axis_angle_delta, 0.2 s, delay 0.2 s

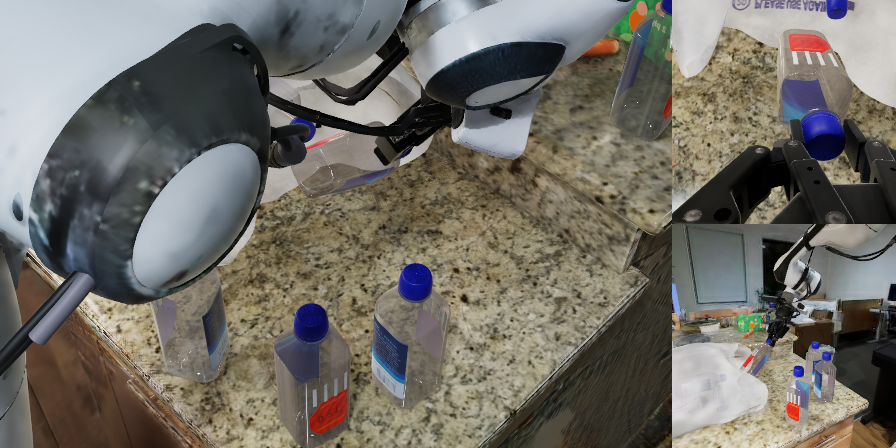R 579 84 167, 0 52 -86, 99 -9 -6, 31. Camera -20 -320 845, 52 42 -75, 63 -77 0

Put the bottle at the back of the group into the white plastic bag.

position: 0.3 -0.1 -0.3; rotation: 0.57 -0.75 -0.34 1.7; gripper: 0.0
